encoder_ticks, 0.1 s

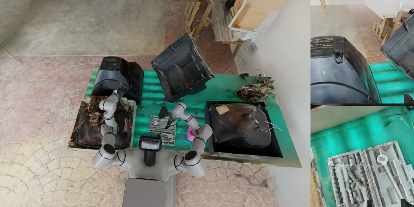R joints 52 100 -100 -92 -122 -107 159, 334 -106 161, 5 17 -98, 96 -28 0, 58. L joints -53 -109 53 110 162 107 -178, 521 229 366, 80 -13 -59, -15 -99 2, 62. Camera -146 -35 1379, 48 3 -88, 8 -100 1
2645,3185,906,1006,656,829,3856,58,1450,804,2646,3303,3890,3264,18,62

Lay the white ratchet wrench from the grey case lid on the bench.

2652,3193,899,1023,649,842,3850,57,1450,804,2646,3303,3890,3264,18,62
